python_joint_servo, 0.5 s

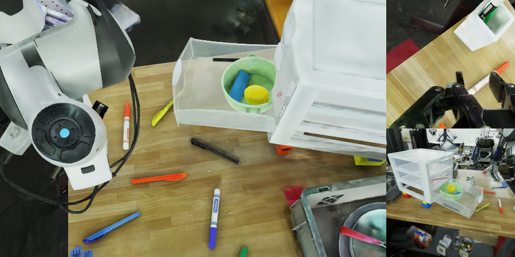R joints -10 27 -4 -109 5 106 -34, 478 -103 147, -48 16 -86, -21 93 29, 33. Camera 860 -186 777, -32 35 -88, 73 68 1
arm.servo_j([-0.176, 0.468, -0.064, -1.899, 0.080, 1.858, -0.593])
arm.gripper.move(0.033)

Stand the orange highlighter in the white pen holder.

arm.servo_j([-0.264, 0.343, 0.029, -2.187, 0.255, 2.369, -1.019])
